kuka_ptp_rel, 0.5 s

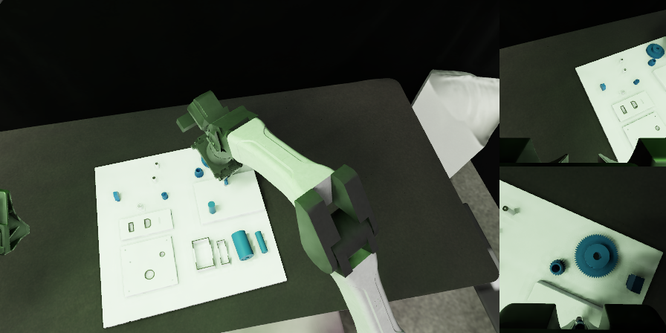R joints 27 132 114 -49 0 0, 448 -27 53, 34 17 -92, 44 -90 0, 9. L joints 28 84 81 -55 32 38, 326 349 207, 64 -25 -73, -34 -94 3, 35. Camera 14 -4 827, 50 -9 -86, -19 -98 0

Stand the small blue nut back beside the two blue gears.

R: PTP_REL {A1 -0.14, A2 0.06, A3 -0.44, A4 0.32, A5 0.05, A6 -0.14}
R: GRIP(0.0)
L: GRIP(34.1)
